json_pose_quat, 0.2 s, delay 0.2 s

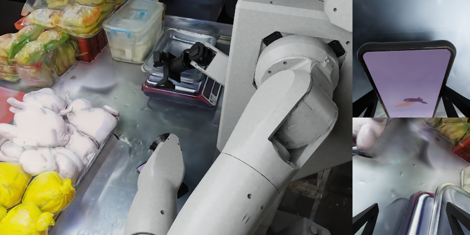R 445 -227 182, 80 4 -60, 34 -86 39, 89. L 300 113 29, 15 -12 -98, 55 83 -2, 81. Camera 60 661 911, 23 -67 -70, -95 -33 0
{"right": {"position": [0.445, -0.227, 0.182], "rotation": [0.104, 0.860, 0.248, 0.433], "gripper": 0.089}, "left": {"position": [0.300, 0.113, 0.029], "rotation": [0.091, 0.287, 0.953, -0.035], "gripper": 0.081}}

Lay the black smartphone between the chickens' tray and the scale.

{"right": {"gripper": 0.088}, "left": {"position": [0.306, 0.115, 0.033], "rotation": [0.099, 0.288, 0.952, -0.030], "gripper": 0.058}}
